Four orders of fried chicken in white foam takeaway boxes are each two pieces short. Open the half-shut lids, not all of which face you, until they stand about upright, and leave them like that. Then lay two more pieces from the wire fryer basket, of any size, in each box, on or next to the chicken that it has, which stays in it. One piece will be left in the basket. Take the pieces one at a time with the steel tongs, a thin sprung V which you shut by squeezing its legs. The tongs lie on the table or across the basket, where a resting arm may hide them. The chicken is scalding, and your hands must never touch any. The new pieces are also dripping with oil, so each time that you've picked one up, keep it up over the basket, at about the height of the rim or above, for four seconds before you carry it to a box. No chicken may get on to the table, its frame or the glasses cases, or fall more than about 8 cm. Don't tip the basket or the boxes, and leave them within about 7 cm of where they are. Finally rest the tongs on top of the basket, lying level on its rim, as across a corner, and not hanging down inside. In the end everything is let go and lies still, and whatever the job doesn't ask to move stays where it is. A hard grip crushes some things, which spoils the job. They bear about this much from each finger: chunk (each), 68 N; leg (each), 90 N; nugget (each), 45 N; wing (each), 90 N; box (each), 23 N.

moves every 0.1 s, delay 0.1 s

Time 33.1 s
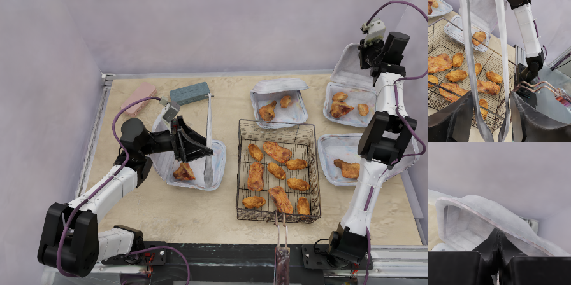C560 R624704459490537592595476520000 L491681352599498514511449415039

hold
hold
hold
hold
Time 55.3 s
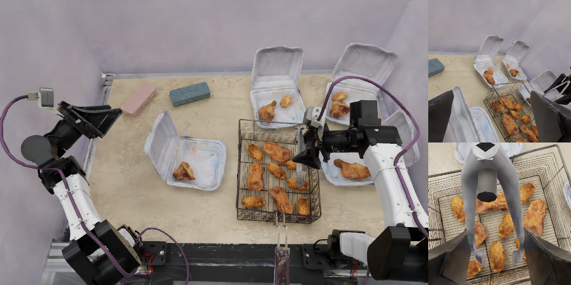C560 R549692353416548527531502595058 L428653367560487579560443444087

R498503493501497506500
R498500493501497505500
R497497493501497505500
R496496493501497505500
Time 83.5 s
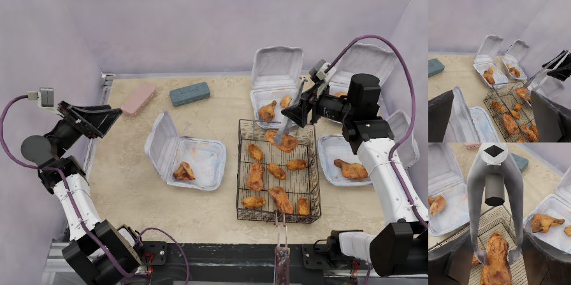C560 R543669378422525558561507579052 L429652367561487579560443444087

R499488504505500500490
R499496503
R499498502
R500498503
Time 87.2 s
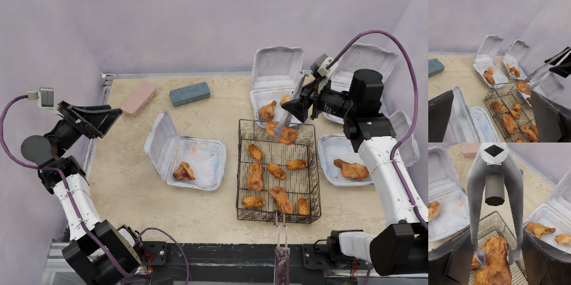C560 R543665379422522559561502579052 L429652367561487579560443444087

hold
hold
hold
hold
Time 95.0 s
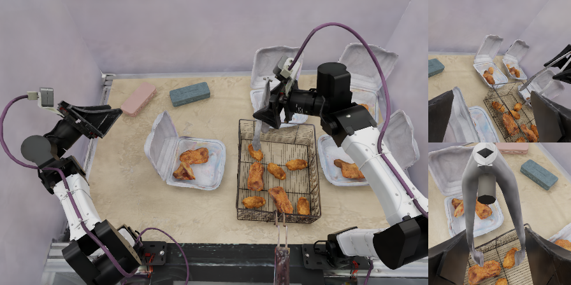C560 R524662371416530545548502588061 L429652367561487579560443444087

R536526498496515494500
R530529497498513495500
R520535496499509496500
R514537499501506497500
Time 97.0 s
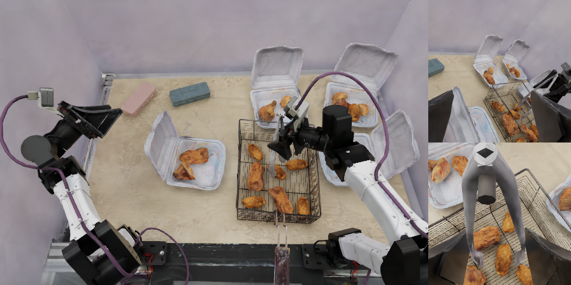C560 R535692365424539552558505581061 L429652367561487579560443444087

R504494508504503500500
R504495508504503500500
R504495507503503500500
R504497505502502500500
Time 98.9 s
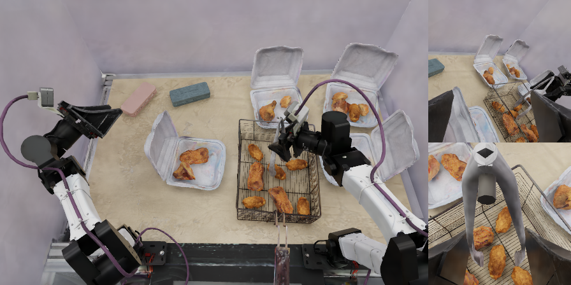C560 R536697366426538556561501579061 L429652367561487579560443444087

R497514500
R497514500
R497512500
R497511500
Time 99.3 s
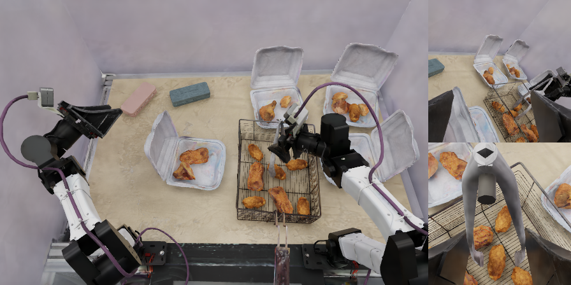C560 R536699366426537556561500579061 L429652367561487579560443444087

R497510500
R497508500
R497508500
R497508499
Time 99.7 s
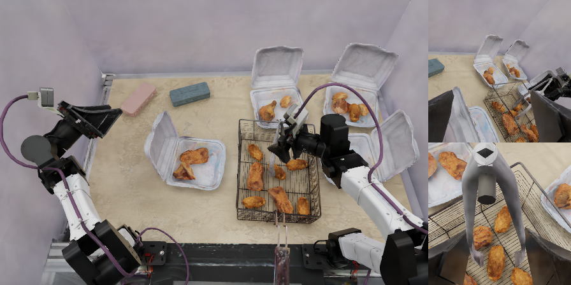C560 R536700367426537556561500579061 L429652367561487579560443444087

R497508499
R497508499
R497505499
R498502499
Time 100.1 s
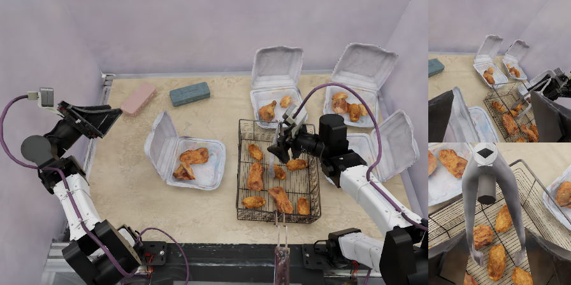C560 R536702367426539555560502580061 L429652367561487579560443444087

hold
hold
hold
R500499500500500500465
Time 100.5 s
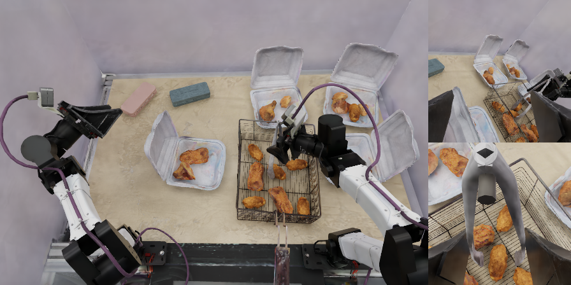C560 R536702366426539555560502580061 L429652367561487579560443444087

R500499500500500500465
R500499500500500500474
R500500500500500500476
R500499500500500500475
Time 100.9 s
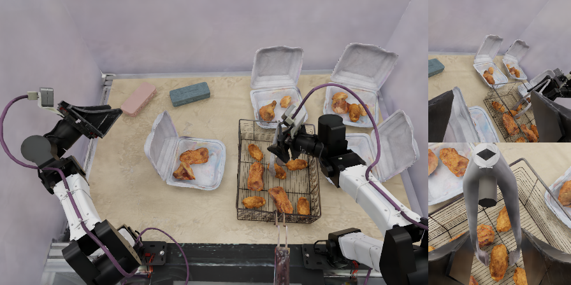C560 R536702366426539555560502580051 L429652367561487579560443444087

R500499500500500500475
R499491500
R499483499
R498469499
R498456499
R502441497503501503490
R506435493504501504490
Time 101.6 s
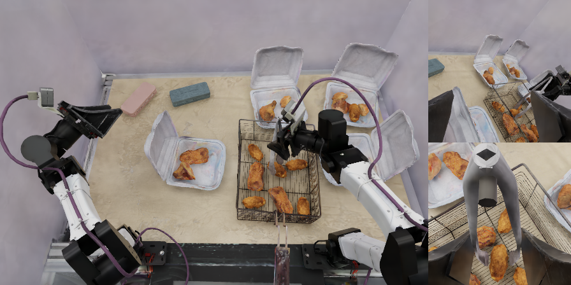C560 R535696367426539554560502580051 L429652367561487579560443444087

R511435487504501506490
R513436485502500506490
R514444484501500506490
R511452484500499506490
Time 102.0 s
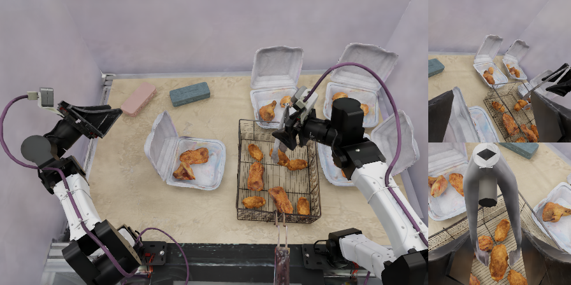C560 R537677366425532558561498579051 L429652367561487579560443444087

R507465484498498505490
R505473485498498504490
R503480488498498503490
R502486491499499503490
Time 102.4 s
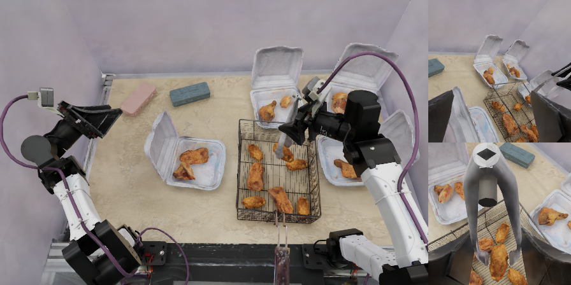C560 R540668363424529558561500580051 L429652367561487579560443444087

R502488492499499503490
R502488494
R502488494
R501488494
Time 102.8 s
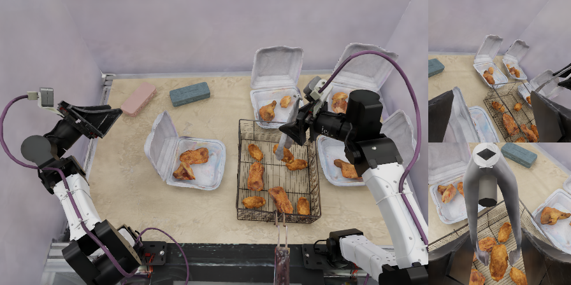C560 R540667363423529557560501580051 L429652367561487579560443444087

R501489495
R500491496
R500496498
hold
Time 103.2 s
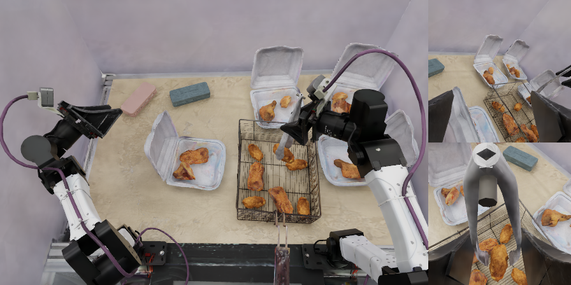C560 R540664361423527557560501580051 L429652367561487579560443444087

R500502501
R501502502
R501501502
R500501502
hold
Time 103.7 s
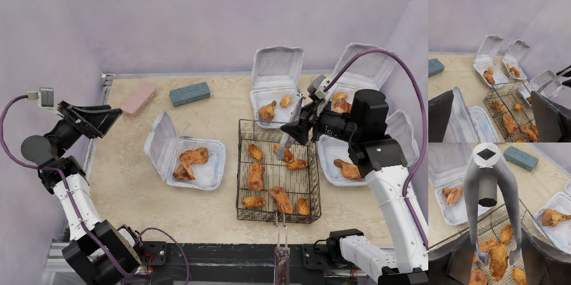C560 R540664361423527557560502580051 L429652367561487579560443444087

hold
hold
hold
hold
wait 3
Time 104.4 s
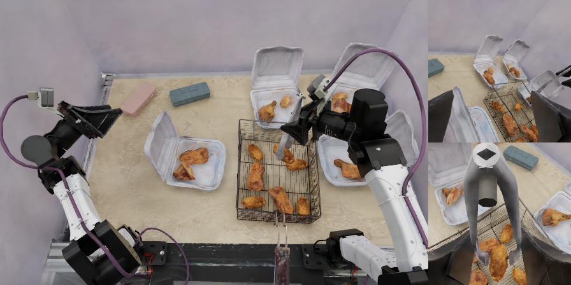C560 R540665361423528557560502580051 L429652367561487579560443444087

hold
hold
hold
hold
hold
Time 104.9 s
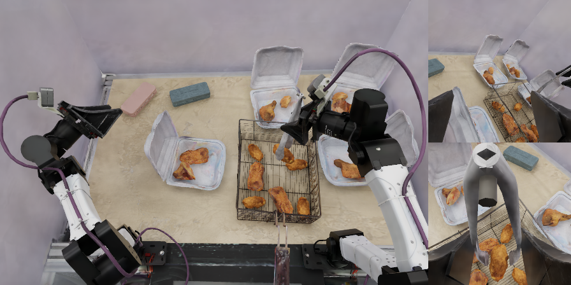C560 R540664361423528557560502580051 L429652367561487579560443444087

hold
hold
hold
hold
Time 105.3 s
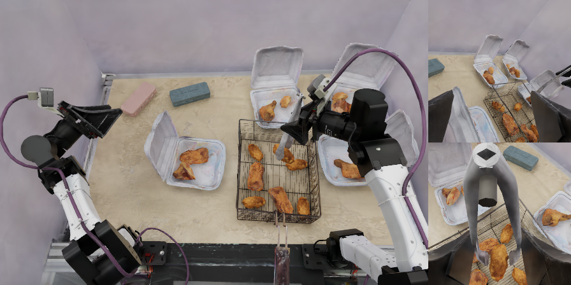C560 R540665361423528557560502580051 L429652367561487579560443444087

hold
hold
hold
hold
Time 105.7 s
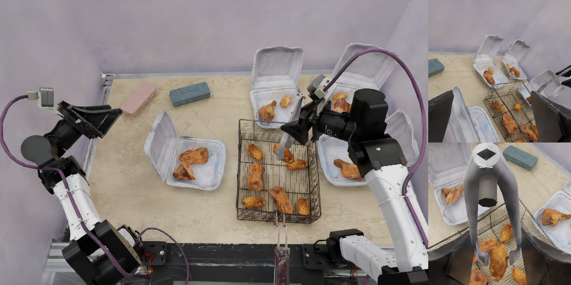C560 R540665362423528557560502580051 L429652367561487579560443444087

hold
hold
hold
hold
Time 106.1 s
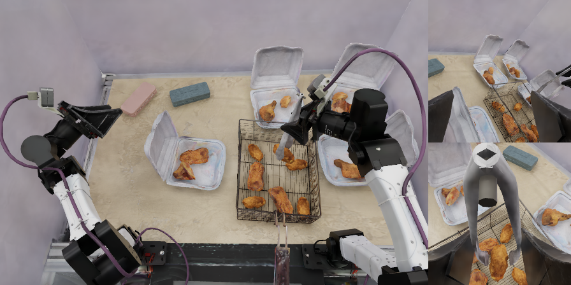C560 R540665362423528557560502580051 L429652367561487579560443444087

hold
hold
hold
hold
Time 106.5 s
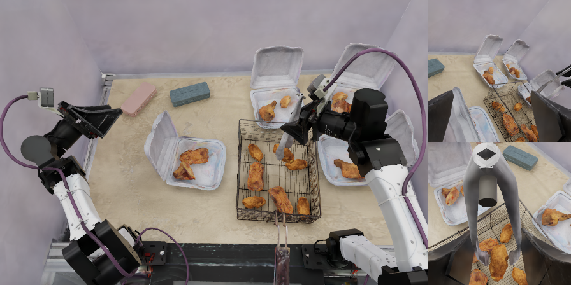C560 R540665362423528557560502580051 L429652367561487579560443444087

hold
hold
hold
hold
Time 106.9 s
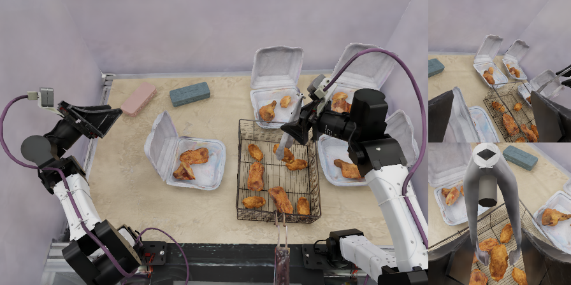C560 R540665362423528557560502580051 L429652367561487579560443444087

hold
hold
hold
hold
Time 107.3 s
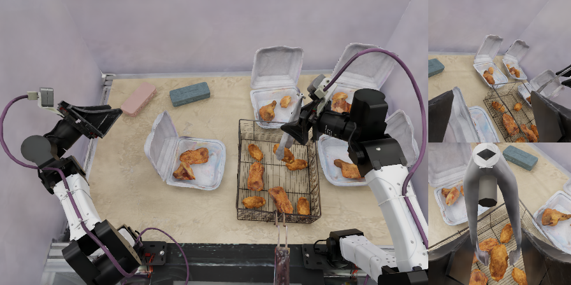C560 R540665362423528557560502580051 L429652367561487579560443444087

hold
hold
hold
hold
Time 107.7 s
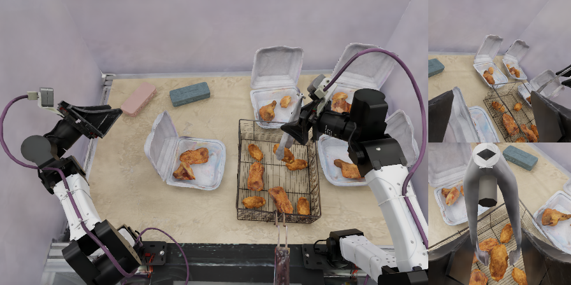C560 R540665362423528557560502580051 L429652367561487579560443444087

hold
hold
hold
hold
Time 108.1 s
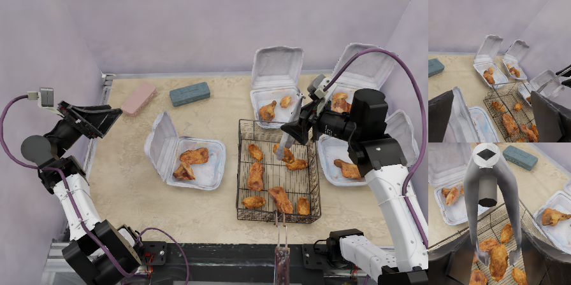C560 R540665362423528557560502580051 L429652367561487579560443444087

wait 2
R506499505500502500490
R511497510500505499490
R521495520499509499490
R530493528499513499490
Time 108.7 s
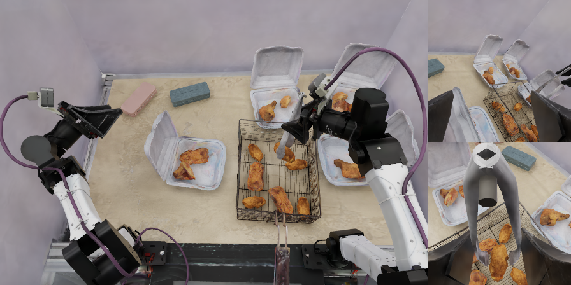C560 R541664363424528559561502579051 L429652367561487579560443444087

R528496524498512499490
R530500524497512499490
R530501525497513499490
R535501529497515500490
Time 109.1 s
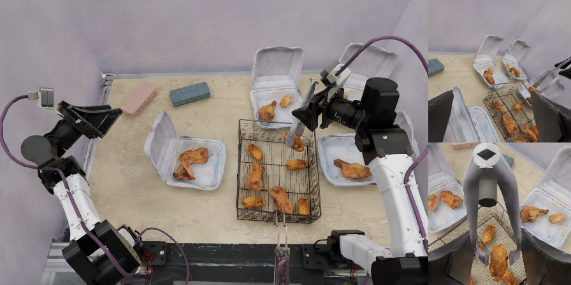C560 R550661371432528568571501571051 L429652367561487579560443444087

R527503522497512500490
R527504522498512500490
R528502524499513500490
R535499531499515500490
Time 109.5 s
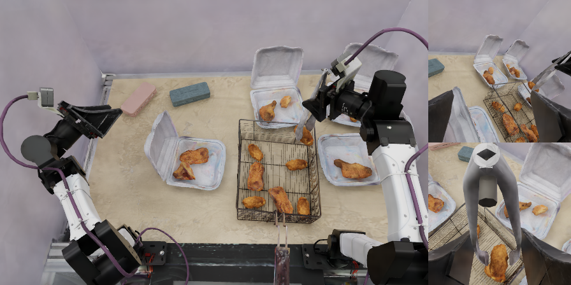C560 R558663379441530575578502562051 L429652367561487579560443444087

R528499525500513500490
R529500526499513501490
R530501526500514501490
R536501531500516501490
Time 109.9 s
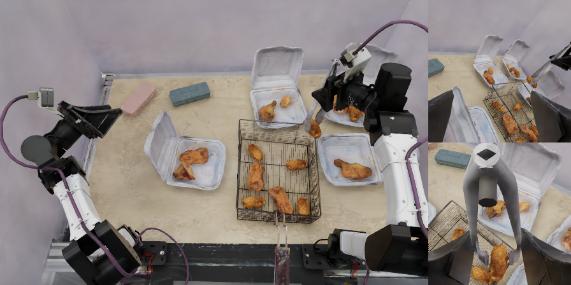C560 R567663388451531581586501551051 L429652367561487579560443444087

R530501525500514500490
R530501525500514500490
R531499526500515500490
R537499532501517500490
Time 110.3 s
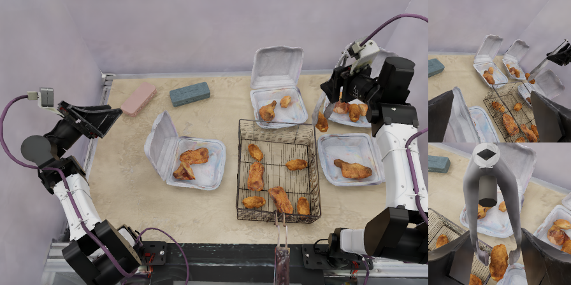C560 R575665395461533586591501541051 L429652367561487579560443444087

R531500525501514501490
R531503525500514501490
R532503525501515501490
R537501531502517500490
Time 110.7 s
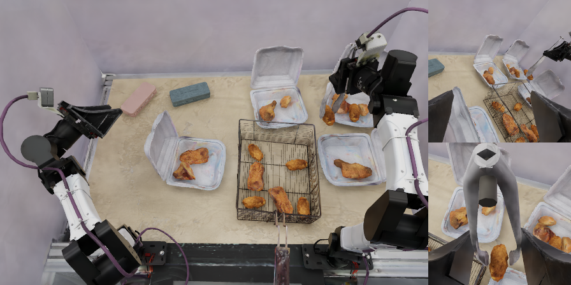C560 R583667403472534590596501529051 L429652367561487579560443444087

R531501525502514500490
R532503525501515500490
R533502526501516500490
R538501531502518500490
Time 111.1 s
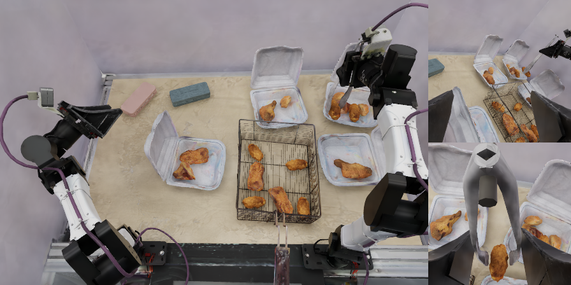C560 R591670410483535592598501518051 L429652367561487579560443444087

R532501524502515500490
R534504523502516500490
R535504524502516500490
R539502530503518500490
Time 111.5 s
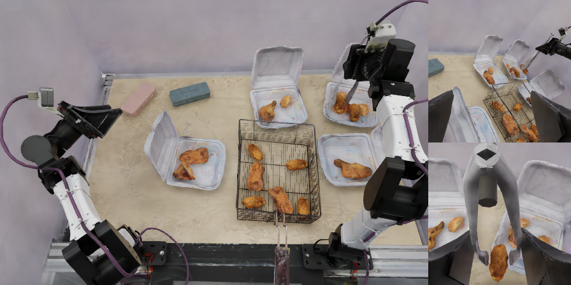C560 R599673418495536593600500505051 L429652367561487579560443444087

R532500524502515500490
R534504522502516500490
R534505522502517500490
R538505527502519500490
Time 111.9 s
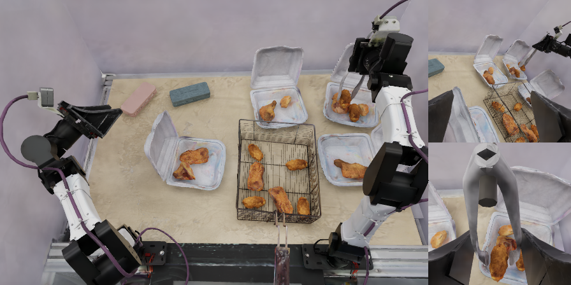C560 R608676427508536593600499491051 L429652367561487579560443444087

R542511530502520500490
R543515529501521500490
R536512521501518500490
R532511517502517500490
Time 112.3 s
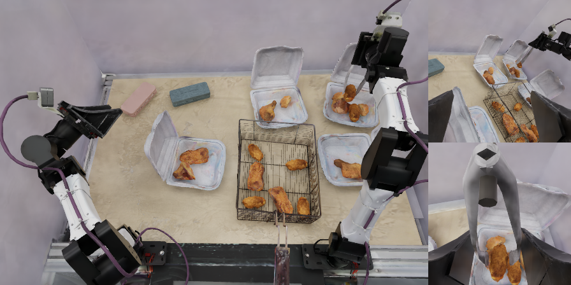C560 R617682437523537590597498476051 L429652367561487579560443444087

R528509512503515500490
R524504510503513500490
R519506507503510500490
R515507504503508500490
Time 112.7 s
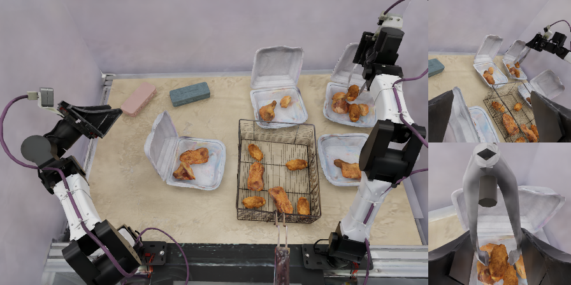C560 R622687441532537587594497467051 L429652367561487579560443444087

R512507501503506500490
R511508500503505500490
R509513499501505500490
R508519498500504501490
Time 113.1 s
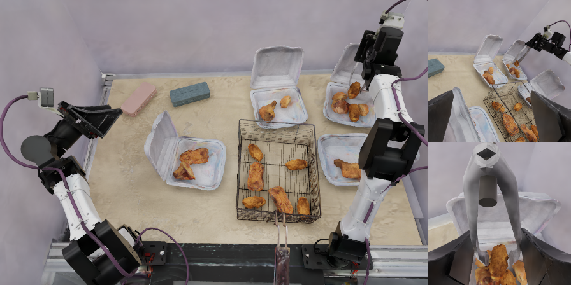C560 R623686442534534588594497465051 L429652367561487579560443444087

R508522497499504501490
R507523497499504501490
R507522497499504501490
R507518497499504501490
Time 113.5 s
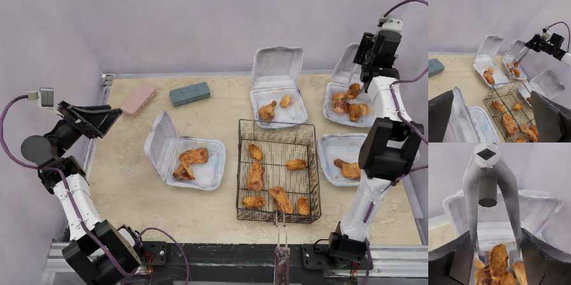C560 R624689442535533588593497464051 L429652367561487579560443444087

R506514497499503501490
R506512496499503501514
R506512496499503501508
R506513496498503501507
